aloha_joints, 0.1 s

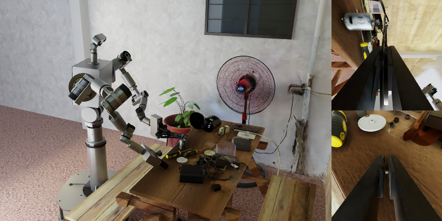R joints -32 24 -11 -111 -25 35 119, 452 -391 18, 66 35 -66, 47 -88 0, 6. L joints 41 98 -19 -67 -111 -41 -22, 434 -114 95, 67 -74 0, 0 0 100, 7. Camera 617 -1835 875, -10 93 -34, 99 11 0
[0.719, 1.704, -0.339, -1.173, -1.946, -0.720, -0.381, 0.09, -0.553, 0.420, -0.197, -1.942, -0.439, 0.610, 2.085, 0.09]

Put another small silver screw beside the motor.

[0.719, 1.704, -0.339, -1.173, -1.946, -0.720, -0.381, 0.01, -0.538, 0.425, -0.214, -1.939, -0.440, 0.612, 2.089, 0.06]
